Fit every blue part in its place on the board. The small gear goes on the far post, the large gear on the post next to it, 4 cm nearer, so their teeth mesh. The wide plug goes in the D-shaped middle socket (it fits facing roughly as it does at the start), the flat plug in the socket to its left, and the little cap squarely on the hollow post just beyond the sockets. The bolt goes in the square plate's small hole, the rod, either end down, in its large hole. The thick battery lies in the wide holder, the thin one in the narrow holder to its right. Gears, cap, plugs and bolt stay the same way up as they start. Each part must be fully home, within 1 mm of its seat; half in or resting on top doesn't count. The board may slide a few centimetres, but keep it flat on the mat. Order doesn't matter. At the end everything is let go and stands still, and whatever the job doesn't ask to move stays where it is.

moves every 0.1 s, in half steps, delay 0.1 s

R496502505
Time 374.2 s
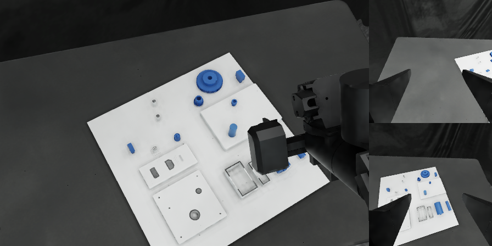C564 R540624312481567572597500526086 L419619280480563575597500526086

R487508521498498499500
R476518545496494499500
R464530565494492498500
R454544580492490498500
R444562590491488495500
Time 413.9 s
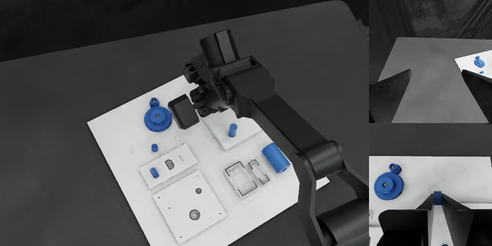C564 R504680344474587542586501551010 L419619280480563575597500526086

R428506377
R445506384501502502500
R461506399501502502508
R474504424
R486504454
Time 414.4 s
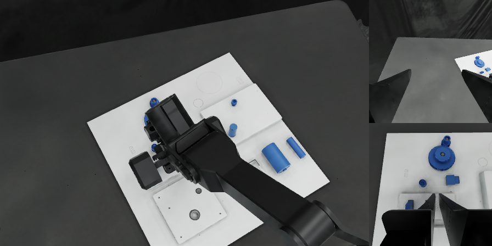C564 R491681317474587543586501550006 L419619280480563575597500526086

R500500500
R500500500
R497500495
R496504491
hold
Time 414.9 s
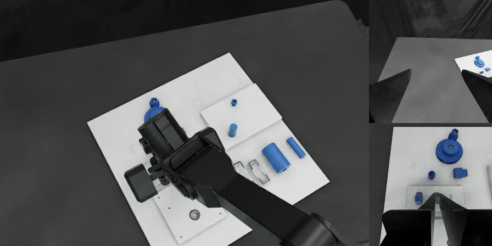C564 R490681315474587543586501550006 L419619280480563575597500526086

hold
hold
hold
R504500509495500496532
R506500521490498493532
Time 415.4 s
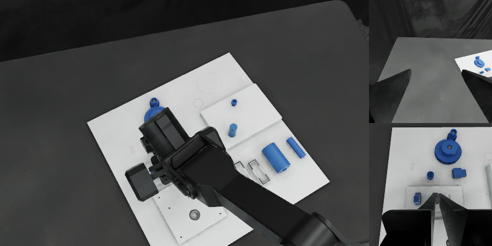C564 R491681316475587542587501550018 L419619280480563575597500526086

R511502528486498492520
R509502528488498492500
R505502518491500495500
R505502518491500495500
R505502520489500495500
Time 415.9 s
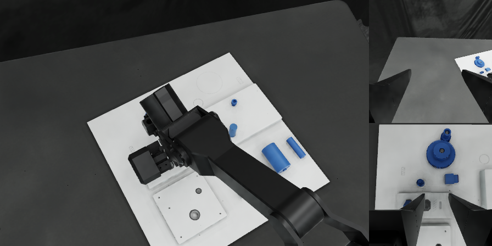C564 R492681322480592534586500550039 L419619280480563575597500526086

R508502521489500495500
R507504519491498495500
R506504516493498494500
R504502514493500494500
R505502512495500496500
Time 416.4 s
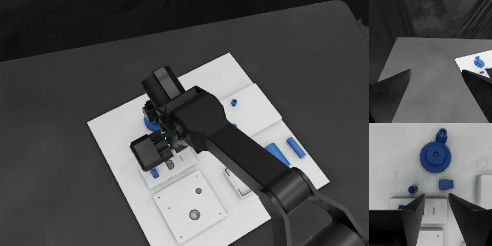C564 R494682327484595526586500551039 L419619280480563575597500526086

R503500511494500498500
R505500512494500498500
R504502509495500496500
R504502509495498496500
R502502509
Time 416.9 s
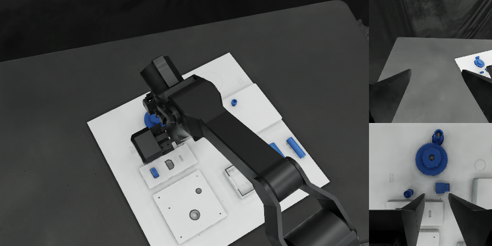C564 R495682329487597522586500551039 L419619280480563575597500526086

R502500507496500499500
R502502507497500497500
R504502507495500496500
R504502509
R504502509496500499500
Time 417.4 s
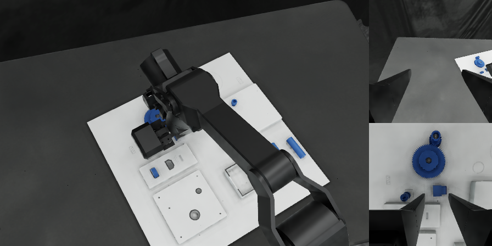C564 R496682331489598519586500551039 L419619280480563575597500526086

R502500509496498499500
R502502507495498496500
R502500507
R503500505
R501500502
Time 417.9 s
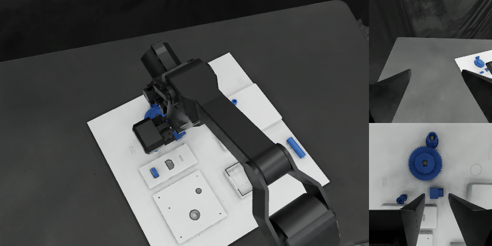C564 R496682333490598516586500552039 L419619280480563575597500526086

hold
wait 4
R500510500498498499500
R500516500498496499500
R500526500
R498528501
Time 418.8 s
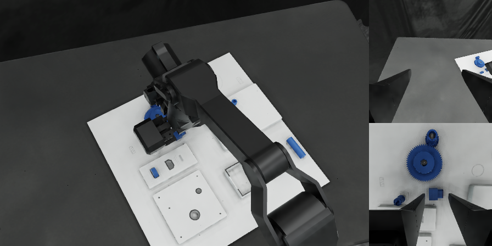C564 R496685333490598515585501553039 L419619280480563575597500526086

R498518501
R500508500
R502504501
R500504500500500500481
R500502500500500500481
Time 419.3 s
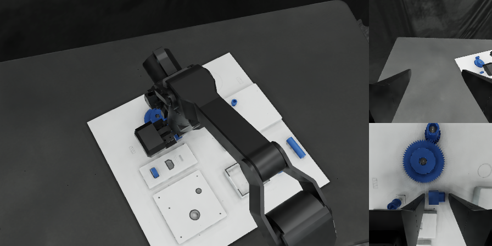C564 R496688333490598515585501553026 L419619280480563575597500526086

R501502498500500500494
hold
hold
hold
R501456498500500500506
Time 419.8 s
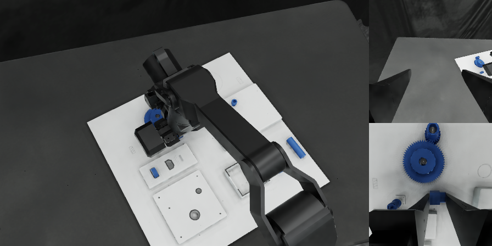C564 R496688333490598515585501553024 L419619280480563575597500526086

R501410496
R502428499
R502474501
hold
hold
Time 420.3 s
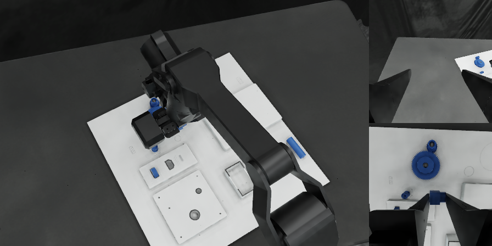C564 R496677333490598515585501553024 L419619280480563575597500526086

hold
hold
R501498498
R504500495498506499500
R505500489498514499500
R511502484496522501500
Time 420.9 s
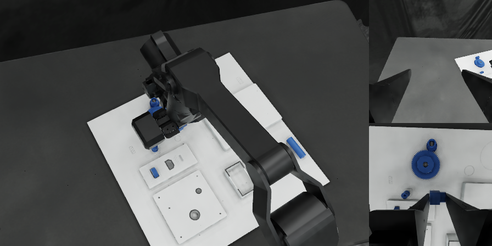C564 R497677332490598514587501550024 L419619280480563575597500526086

R515504477496528501500
R516502473496534501500
R520504468496540501500
R521504463496544501500
R526506460496548501500
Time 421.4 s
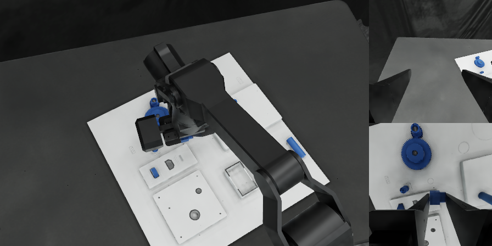C564 R500677325495599513598502521024 L419619280480563575597500526086

R530506455496550501500
R533508451496554501500
R534508449496554499500
R536512448498556499500
R537514444498556499500
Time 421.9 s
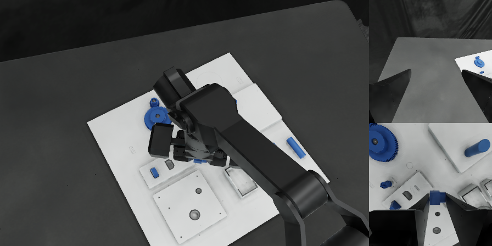C564 R508679312502599512597501476024 L419619280480563575597500526086

R539514445500556500500
R540516443501554498500
R541516445501552498500
R540516449501548498500
R537516452502546499500
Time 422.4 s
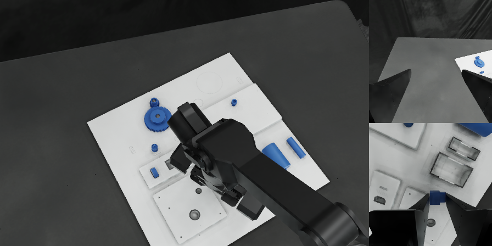C564 R517682298510599510576499435024 L419619280480563575597500526086

R534516454502542499500
R531514459502536499500
R529512467502532499500
R523510471502526499500
R516508480502520499500
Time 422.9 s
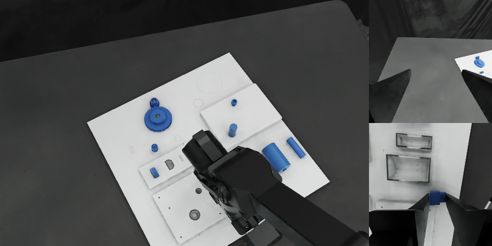C564 R524685289515599509553500415024 L419619280480563575597500526086

R510506488502510499500
R506502495
hold
hold
hold
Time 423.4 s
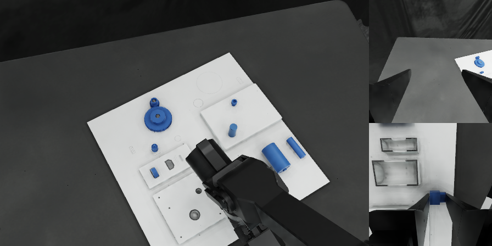C564 R526686287516598509549501413024 L419619280480563575597500526086

hold
R500502500
R500506500
R500510500
R501510498
R501508498
R501508498
R500510500
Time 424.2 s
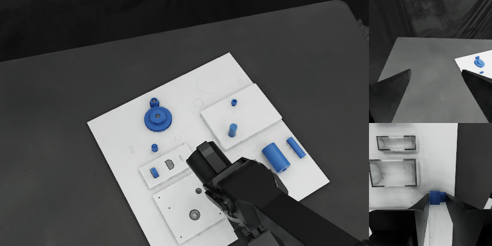C564 R526687287515598510549501413024 L419619280480563575597500526086

R500510500
R500500500
R500500500
R500500500
hold
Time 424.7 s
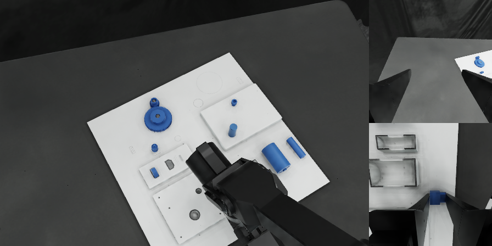C564 R526688287516598510549501413024 L419619280480563575597500526086

R500500500502500501514
R500500500502500501514
R500502500500500500509
hold
hold
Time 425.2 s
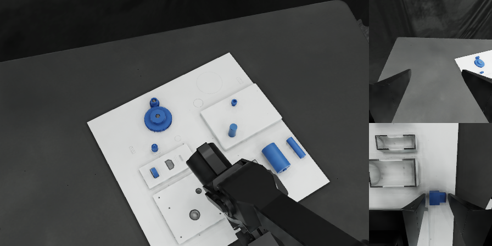C564 R526688287515598510549501413038 L419619280480563575597500526086

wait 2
R500488500
R501476498
R499436498
R499406498
R499434498
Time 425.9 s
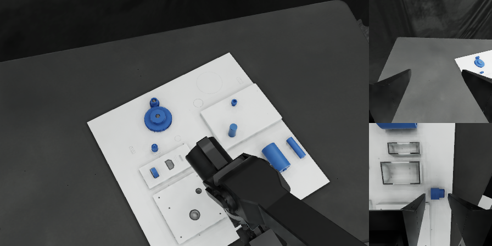C564 R525677287515598510549501413038 L419619280480563575597500526086

R501480498
hold
hold
hold
R499500502498498499500
R499500502496494499500
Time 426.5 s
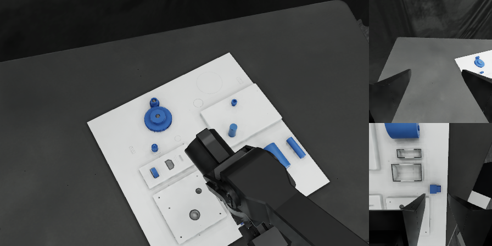C564 R525674287515598510549501413038 L419619280480563575597500526086

R500502500494488498500
R500504500492480498500
R499504502488472497500
R498504501487466496500
R499506502485462495500
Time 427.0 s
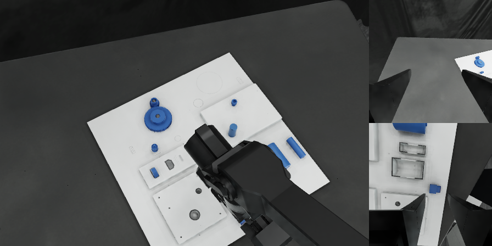C564 R525675287516599505565494424038 L419619280480563575597500526086

R499506502483458495500
R499508502480454496500
R498508501480452498500
R498508501477450500500
R499508502477450501500
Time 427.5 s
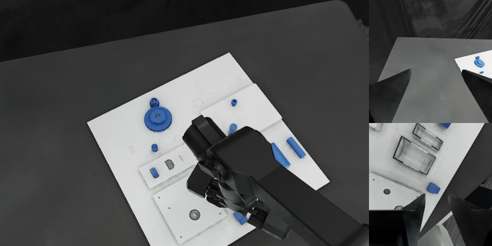C564 R525676288517598495588482457038 L419619280480563575597500526086

R499508502476448503500
R499508502478448504500
R499510502478448504500
R499510502477450506500
R499508502477452508500
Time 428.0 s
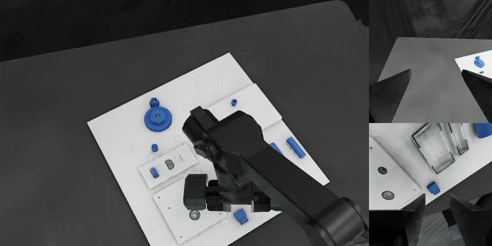C564 R526679288518597483598482503038 L419619280480563575597500526086

R499506502479456508500
R500508500479460508500
R500508500481462509500
R499506502483466509500
R499504502487472509500
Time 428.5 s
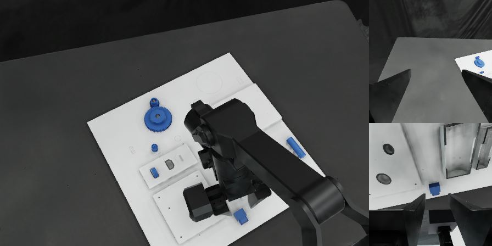C564 R526680289518594472592493538038 L419619280480563575597500526086

R500504500490478507500
R500504500492484506500
R500502500495490503500
hold
hold
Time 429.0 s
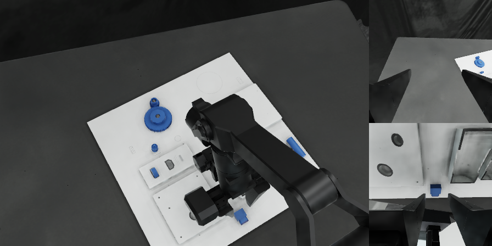C564 R527681289518593469587500549038 L419619280480563575597500526086

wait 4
R501508498500500500495
R502520494500500500495
R504528495
R501528496
R501516498
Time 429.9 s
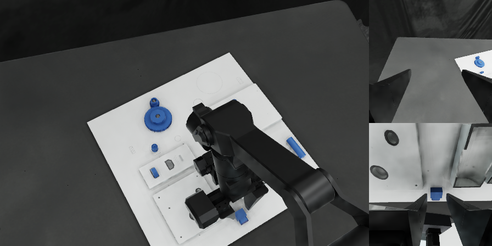C564 R527685288518593469587500549032 L419619280480563575597500526086

R501508498
R502506499
R500504500498498499482
R500502500498500499482
R500500500500500500492
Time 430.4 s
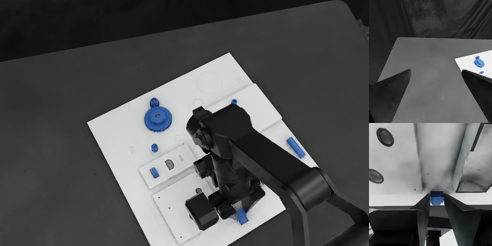C564 R527687288518593468587500549018 L419619280480563575597500526086

hold
hold
hold
R501456498500500500506
R501410496
R500430500
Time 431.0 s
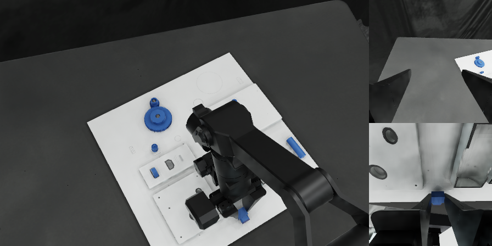C564 R527678288518593468587500549018 L419619280480563575597500526086

R500478500
hold
hold
hold
hold
